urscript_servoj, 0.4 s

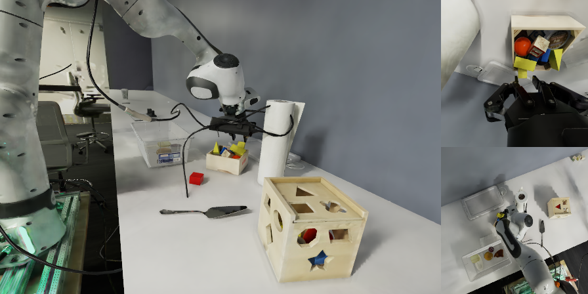R joints 10 12 -6 -122 60 153 -88, 661 82 115, 45 42 -79, -68 73 0, 44. Camera 210 -636 350, 43 85 -31, 90 -44 5
servoj([0.1666, 0.2063, -0.0978, -2.1303, 1.0425, 2.6729, -1.5354])
rq_move(126)

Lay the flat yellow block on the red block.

servoj([0.1457, 0.2716, -0.0575, -2.0996, 1.1924, 2.7081, -1.6653])
